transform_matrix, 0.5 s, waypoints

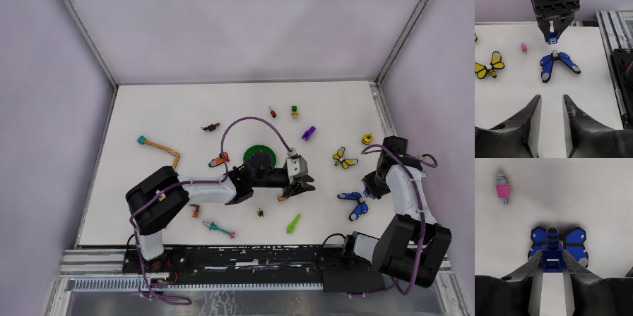R 199 -394 80, 14 -32 -94, -95 -31 -3, 20. L 192 -180 171, 1 -99 -12, -100 -2 1, 22. Camera -150 17 968, 48 2 -88, -1 -100 -3
right matrix: 0.283 -0.949 0.137 0.199 -0.894 -0.313 -0.322 -0.394 0.348 -0.031 -0.937 0.080; gripper: 0.020
left matrix: 0.007 -1.000 0.015 0.192 -0.121 -0.016 -0.992 -0.180 0.993 0.006 -0.121 0.171; gripper: 0.022

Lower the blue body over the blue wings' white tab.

right matrix: 0.283 -0.954 0.105 0.193 -0.900 -0.301 -0.315 -0.392 0.332 -0.005 -0.943 0.064; gripper: 0.000
left matrix: 0.006 -1.000 0.012 0.192 -0.119 -0.013 -0.993 -0.180 0.993 0.005 -0.119 0.171; gripper: 0.021
